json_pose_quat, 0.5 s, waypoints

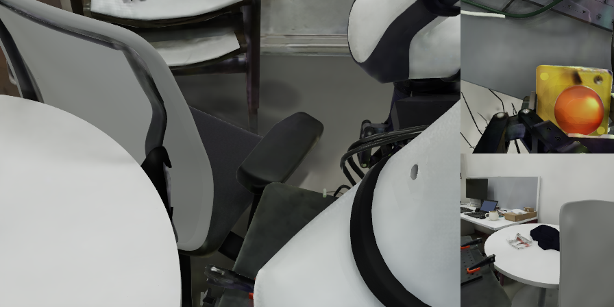R 282 -11 163, -24 -7 -97, -32 95 1, 76. Camera -264 48 795, 63 22 -75, 33 -95 0
{"arm": {"position": [0.282, -0.011, 0.163], "rotation": [0.126, 0.159, -0.979, 0.016], "gripper": 0.076}}

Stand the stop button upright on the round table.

{"arm": {"position": [0.232, 0.102, 0.186], "rotation": [0.112, 0.424, -0.897, 0.051], "gripper": 0.035}}
